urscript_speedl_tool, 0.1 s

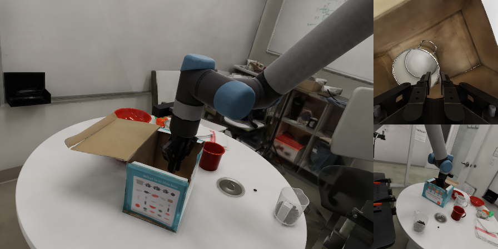R 53 390 594, 0 100 0, 65 0 76, 16. Camera 506, 9 40 91, 98 -22 0

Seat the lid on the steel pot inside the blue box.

speedl(in_tool([0.010, -0.012, -0.056, 0.00, 0.00, 0.00]), a=5)
rq_move(207)
